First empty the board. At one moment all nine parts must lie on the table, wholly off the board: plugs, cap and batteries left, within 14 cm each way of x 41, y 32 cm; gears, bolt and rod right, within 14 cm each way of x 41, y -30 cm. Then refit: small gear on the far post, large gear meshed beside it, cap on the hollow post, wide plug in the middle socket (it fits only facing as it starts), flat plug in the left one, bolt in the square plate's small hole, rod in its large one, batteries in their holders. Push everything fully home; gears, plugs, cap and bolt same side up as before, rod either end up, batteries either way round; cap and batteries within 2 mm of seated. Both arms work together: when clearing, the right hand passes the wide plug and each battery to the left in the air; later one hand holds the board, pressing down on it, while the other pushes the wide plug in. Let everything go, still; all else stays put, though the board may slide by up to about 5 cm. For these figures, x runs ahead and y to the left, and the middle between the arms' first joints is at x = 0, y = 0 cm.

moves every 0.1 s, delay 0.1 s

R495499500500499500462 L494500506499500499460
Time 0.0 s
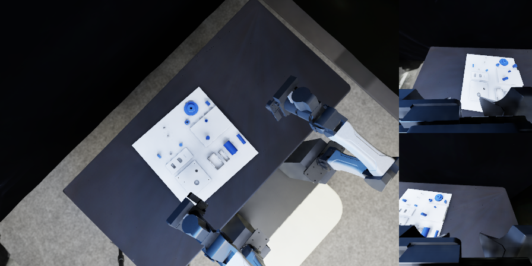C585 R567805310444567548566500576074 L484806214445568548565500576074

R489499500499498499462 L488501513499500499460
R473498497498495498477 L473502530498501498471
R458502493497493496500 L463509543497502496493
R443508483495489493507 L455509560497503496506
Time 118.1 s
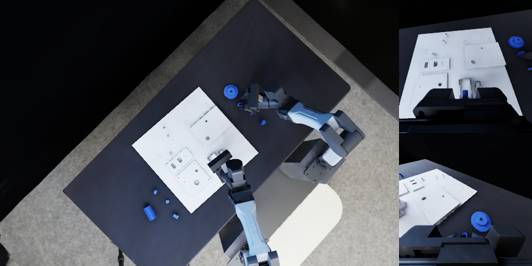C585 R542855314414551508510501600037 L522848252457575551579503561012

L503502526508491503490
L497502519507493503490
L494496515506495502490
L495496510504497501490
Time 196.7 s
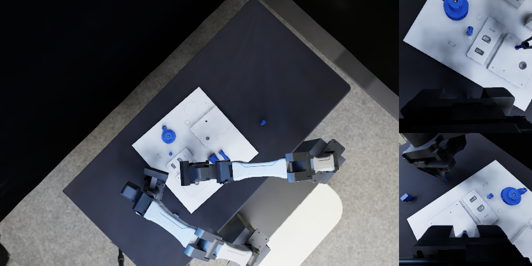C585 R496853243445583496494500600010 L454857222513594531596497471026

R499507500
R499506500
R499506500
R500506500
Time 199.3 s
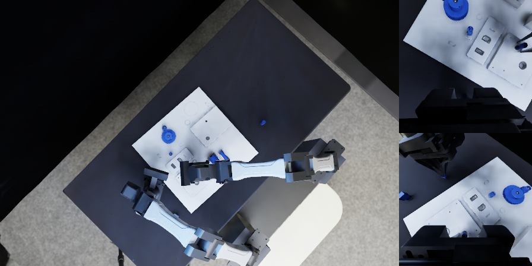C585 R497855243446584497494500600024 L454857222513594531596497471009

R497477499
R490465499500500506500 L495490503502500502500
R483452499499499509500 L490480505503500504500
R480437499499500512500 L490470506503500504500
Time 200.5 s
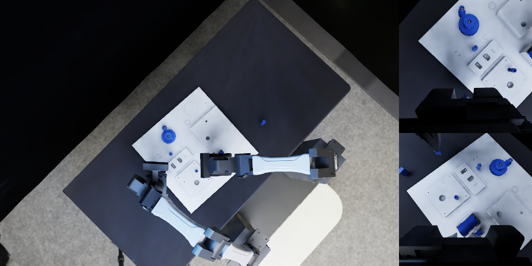C585 R526847254455590501502500600036 L462850233500595532600497507009

R549460554501515514500 L532488543500436500500
R551462556501515514500 L523491528500446501500
R552463556502514513500 L514492518501456502500
R553467555503513512500 L506498508501471503500
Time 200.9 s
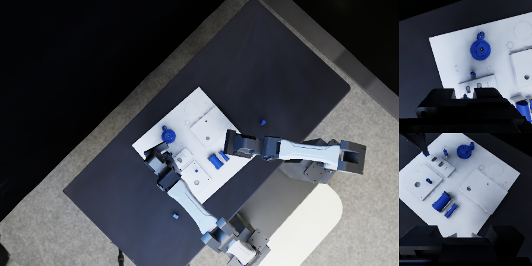C585 R544844270454588509519500598036 L471850245487595527586497550009

R554471554503511511500 L501502502501482503500
R547482546503508510500 L500499500500490503500
R540491538504505510500 L500494501500495502500
R520496521504501509500 L500491502501497503500
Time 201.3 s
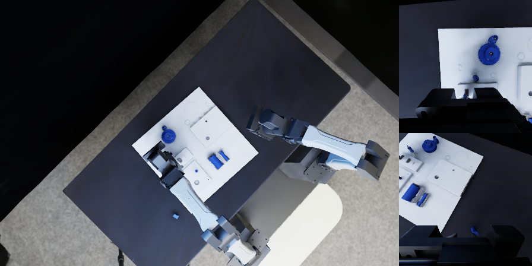C585 R564844288455587518537500593036 L471853246482596523576498565009

R506496510504498509500 L500491503501498503500
R494487505505496509500 L500491503501498503500
R493482503504497508500 L500491503501499503500
R492478505504498508500 L501491503
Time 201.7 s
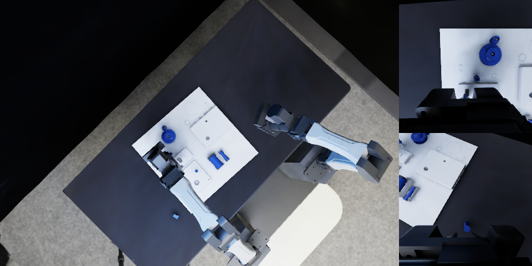C585 R569849291454587517537501593036 L471853246481596523574499567009

R492478505504499509500 L501492503
R492478506505499509500 L500493502
R492478506505500508500 L499495500
R494480505504500507500
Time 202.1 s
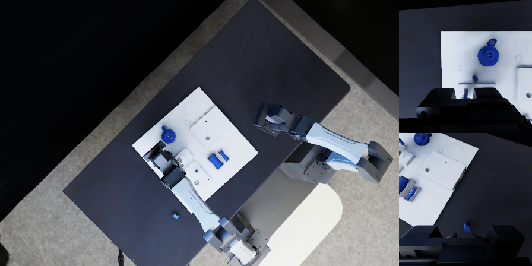C585 R569848291452586518536501593036 L471851246479595524574500567009

R495485504503500505500
R496489503502500504500
R496493502
R497495502
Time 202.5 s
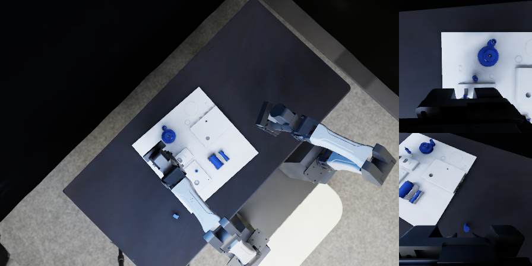C585 R568845292448583520536500593036 L471851246479595524574500567009

R497497502
R498497502
R498497501
R498497501
R498497501
R498497501
R499498501
hold
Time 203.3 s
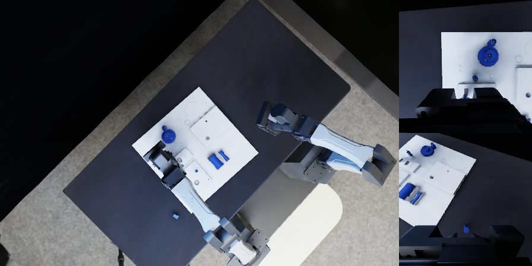C585 R567844292448583520536500593036 L471851246479595524574500567009

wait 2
R500507502499500499500 L500502502
R500515503498500497500 L499504504
R501525503498500497500 L499506504
R504534500497499495500 L500508504
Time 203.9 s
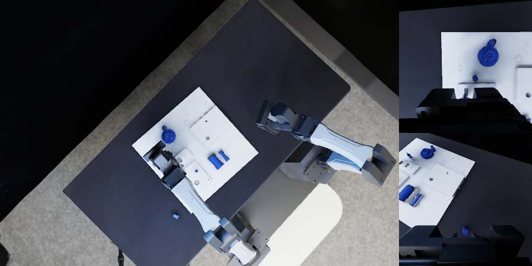C585 R566844294446582521537500593036 L471851246479595524574500567009

R504535498498499496500 L500508504
R507537495497499496500 L501508502
R509531494497499495500 L502509501
R512525492496500494500 L502509501
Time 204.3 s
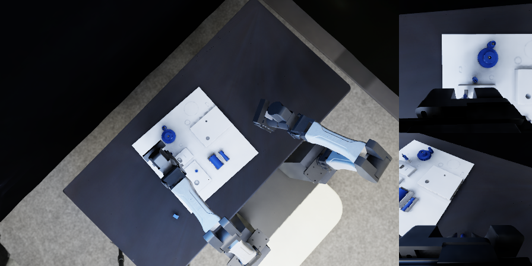C585 R563849296444579523536499593036 L471850247478594525574500567009

R512521492496500494500 L502509501
R512521492496500494500 L502508501
R512521492496500494500 L502508501
R512521492496500494500 L502508501
R510517493497500495500 L502508501
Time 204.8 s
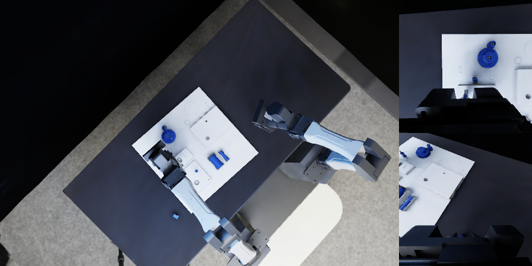C585 R564852295446581522536499593036 L471851247478594525575500567009

R506509496498500497500 L502508501
R502503499 L501507500
L500505500
hold
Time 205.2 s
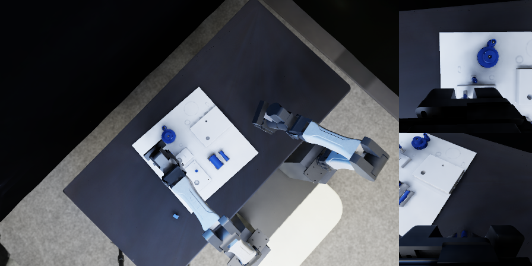C585 R566854294448583520536500593036 L471853247479595524575500566009

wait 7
L500499501
hold
hold
L500500501
L500501501
L500502501
L500503500
L500503500
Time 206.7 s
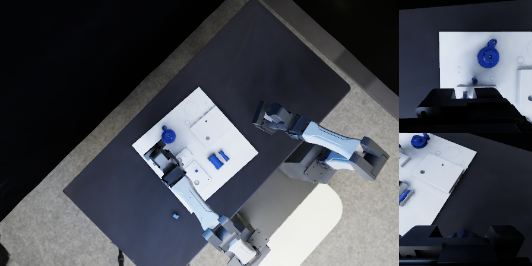C585 R566854294448583520536500593036 L471853248479595524574500567009

L501504499
L502505499
L502506498
L502506498
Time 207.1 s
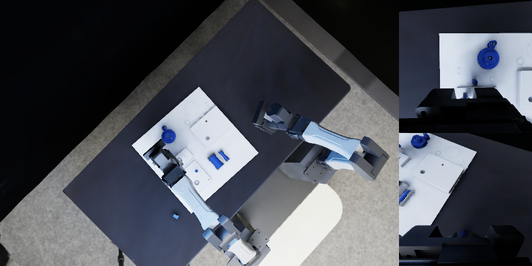C585 R566854294448583520536500593036 L471853248478594525574500567009

L502507497
L503507497
L503506497
L503505497
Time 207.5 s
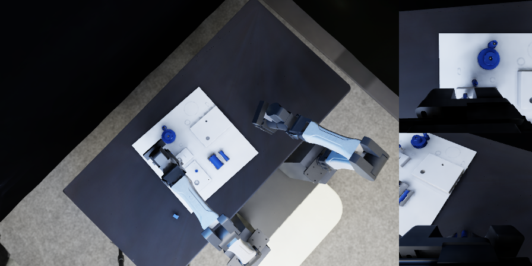C585 R566854294448583520536500593036 L471854248478594525574500567009

L503504497
L503505497
L503504497
L502503498
L501501499
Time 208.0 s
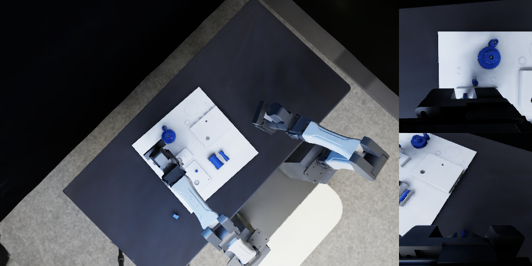C585 R566854294448583520536500593036 L471855248479595524574500567009

hold
hold
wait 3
L500500499500499499517
L500500499500499500517
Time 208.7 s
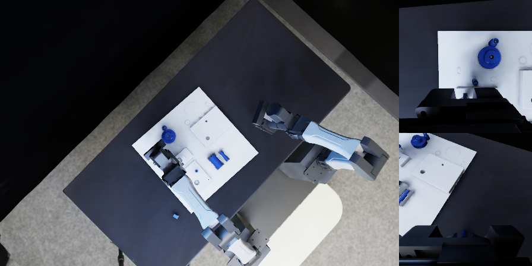C585 R566854294448583520536500593036 L471855248479595524574500567018

L500500500500499500507
hold
hold
hold
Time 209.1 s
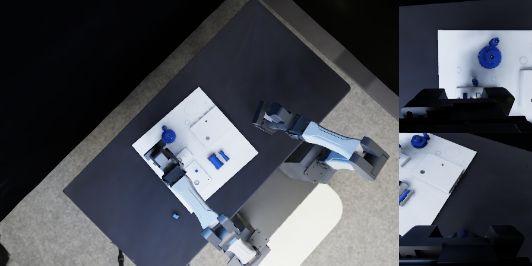C585 R566854294448583520536500593036 L471855248479595524574500567026

hold
L500499500502500502500
L500499500504500503500
L501497498506500505500
L502493498508500507500
L502493498509500508500
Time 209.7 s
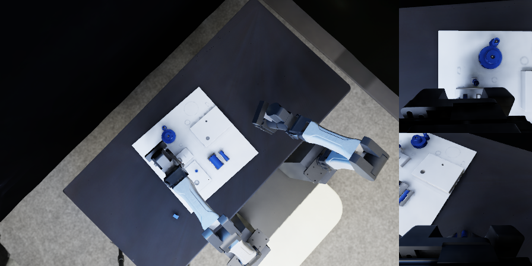C585 R566854294448583520536500593036 L471856248474592529574499567026

L503493497509500508500
L503493497509500508500
L504493496509500508500
L504494496509500509500
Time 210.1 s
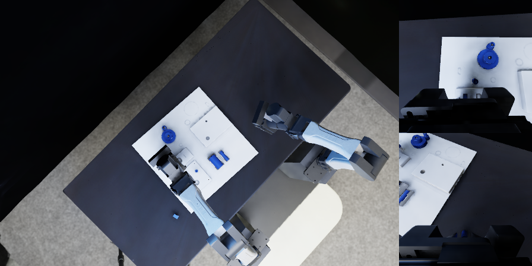C585 R566854294448583520536500593036 L471856248466586539574499567026

L504494495509500509500
L505494495508501508500
L505495495507501507500
L505495495506501506500
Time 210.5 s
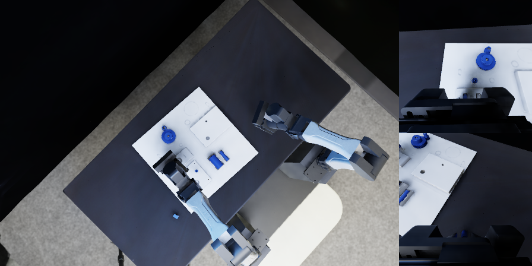C585 R566854294448583520536500593036 L471856248457577548574499567026

L505495495505501505500
L505496495503501503500
L505496495
L504496495
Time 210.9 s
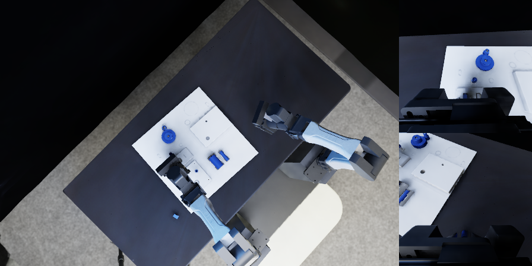C585 R566854294448583520536500593036 L472856247454573551574499567026

L504496496
L504496496
L503496497
L501496499
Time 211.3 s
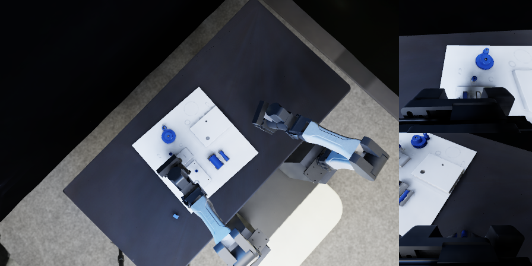C585 R566854294448583520536500593036 L473856246454573551574499567026

L500496500
L500496501
L499496501
L499496502
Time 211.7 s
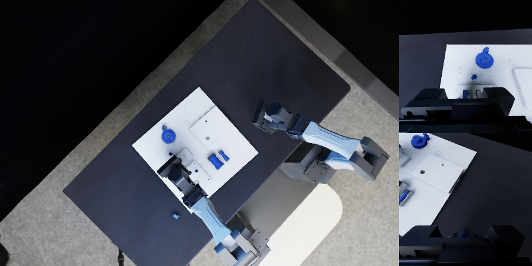C585 R566854294448583520536500593036 L473856246455573551574499567026

L499496502
L499496502
L498496502
L498496502
L498497502
L499497502
L498497502502499502500
L498496502503499503500
L498497502505500504500
L500500501505500504500
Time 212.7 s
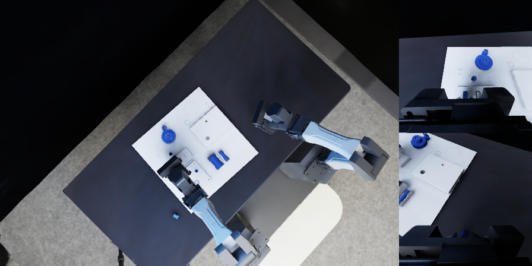C585 R566854294448583520536500593036 L472854247452570553574499567026

L501503500504500503500
L502504499503500503500
L502503500
L502502499
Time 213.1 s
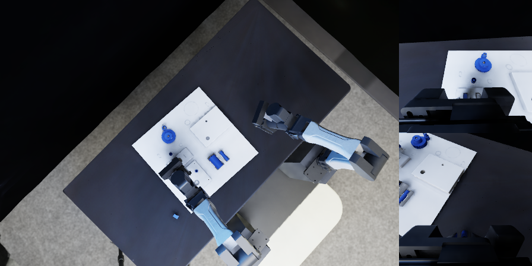C585 R566854294448583520536500593036 L472854247450566556574499567026

hold
hold
L500502500
L501502500
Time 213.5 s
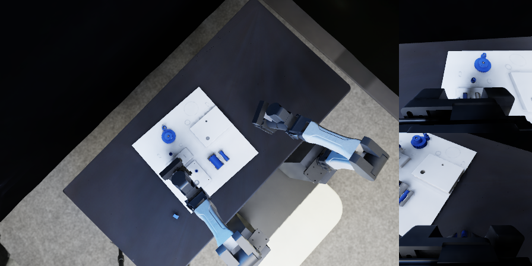C585 R566854294448583520536500593036 L472854247450565557574499567026

L501502500
hold
hold
hold
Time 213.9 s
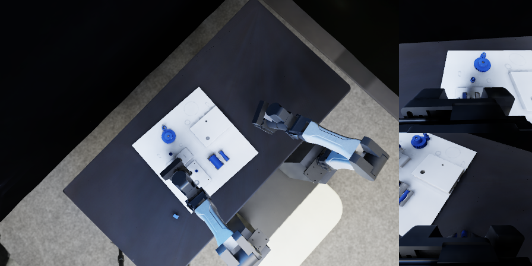C585 R566854294448583520536500593036 L472854247450565557575499567026

hold
L499502499
L499502499
L500503499499499500483
L500503499499499500483
L500503499
L501503500
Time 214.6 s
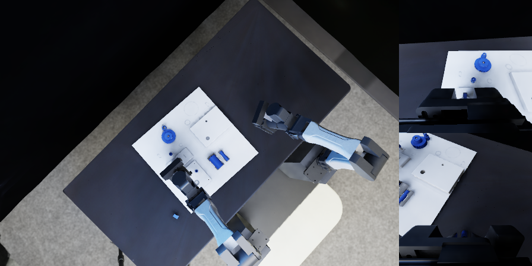C585 R566854294448583520536500593036 L472854247449565557574500567008

L500502500
L500503500
L500502500
L501502500
L500502500
L500502500
L500502500
L499496501501500500500
L498490502
L498486502
L498482502
L497481504
L495480506501500500500
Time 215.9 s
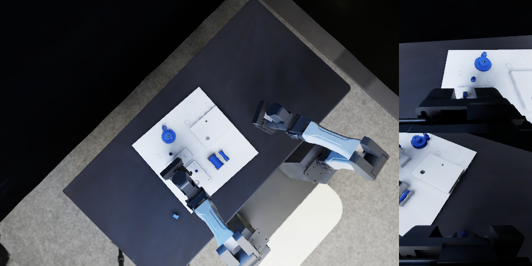C585 R566854294448583520536500593036 L473854246450567555574500567009

L493479508501500499500
L492479510500500499500
L490479512500500499500
L489481512499500498500
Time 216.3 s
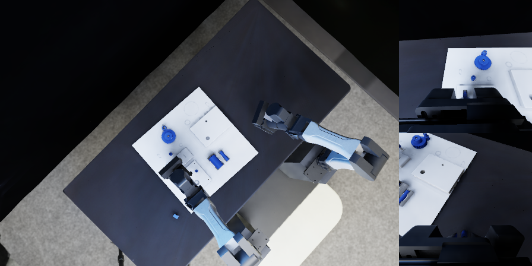C585 R566854294448583520536500593036 L473851246452571552574501567009

L490486511498500496500
L492492510496500495500
L492495509496500495500
L492494510496500495500
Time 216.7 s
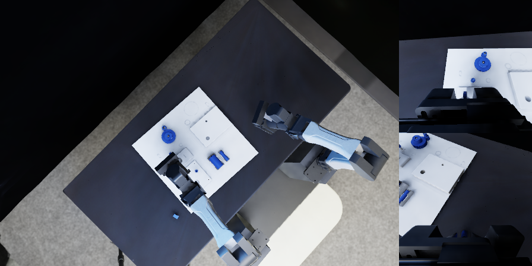C585 R566854294448583520536500593036 L472850247457577547574501567009

L492493509496500494500
L492493509496500494500
L493494509496500494500
L493495508496500494500
